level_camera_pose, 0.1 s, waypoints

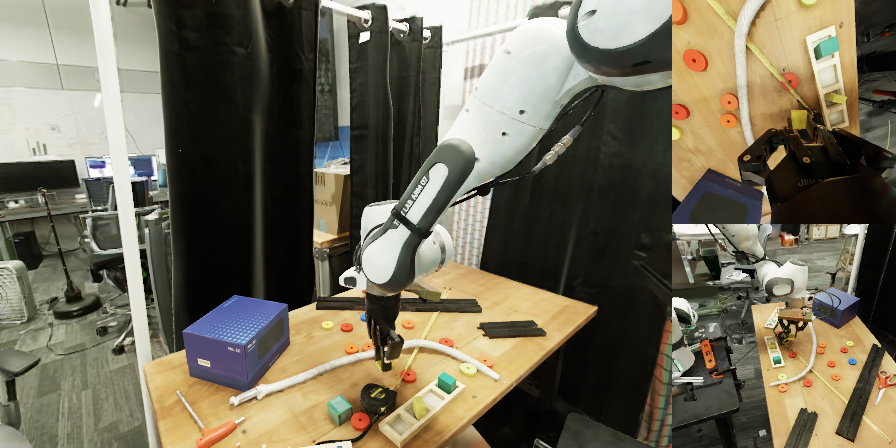R 88 469 620, 2 100 -4, 31 -4 -95, 27. Camera 541, -1 25 97, 100 3 0
R522617405502600496531496405027

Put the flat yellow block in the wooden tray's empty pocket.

R534614398501600500551499414000
